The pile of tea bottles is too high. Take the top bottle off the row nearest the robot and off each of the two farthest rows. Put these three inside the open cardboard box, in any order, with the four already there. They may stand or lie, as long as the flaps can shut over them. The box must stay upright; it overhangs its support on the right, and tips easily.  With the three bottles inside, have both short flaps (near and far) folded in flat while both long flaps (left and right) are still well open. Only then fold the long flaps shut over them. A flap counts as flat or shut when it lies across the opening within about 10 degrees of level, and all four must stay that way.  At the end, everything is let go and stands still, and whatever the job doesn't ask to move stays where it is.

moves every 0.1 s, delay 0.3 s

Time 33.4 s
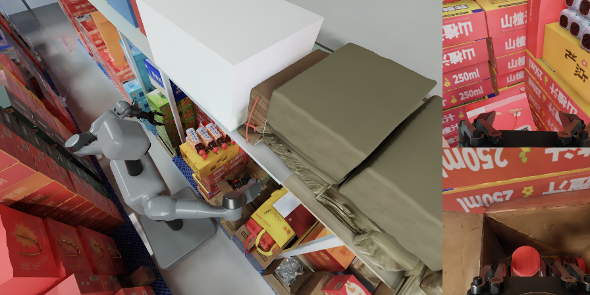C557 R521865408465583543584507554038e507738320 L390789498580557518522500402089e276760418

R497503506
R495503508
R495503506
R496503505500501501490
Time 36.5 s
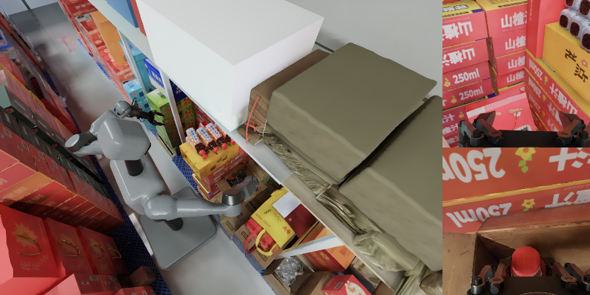C557 R516870416464582545584507554038e507743326 L390789498580557518522500402089e276760418

R502505495498500500506
R502505494
R502506495
R501505495
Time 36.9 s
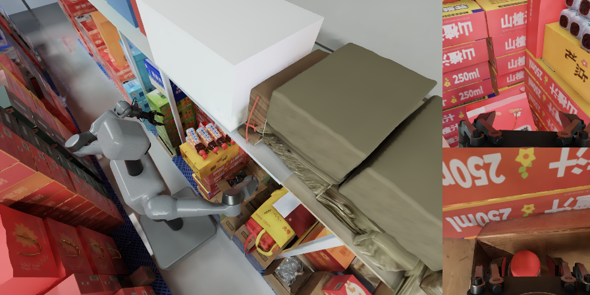C557 R515870418464581546584507554058e507744326 L390789498580557518522500402089e276760418

R505489491
R509472488
R513459488
R513457488
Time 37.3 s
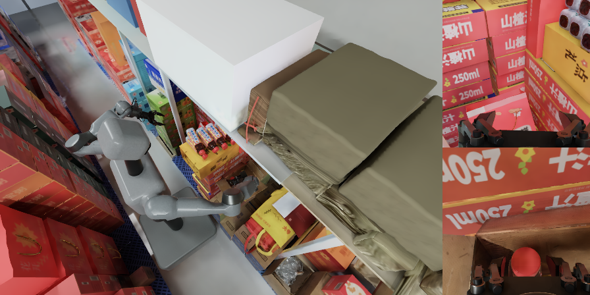C557 R515870416463582545584508554058e507742324 L390789498580557518522500402089e276760418

R511455489
R511452490
R507469495
R504488498
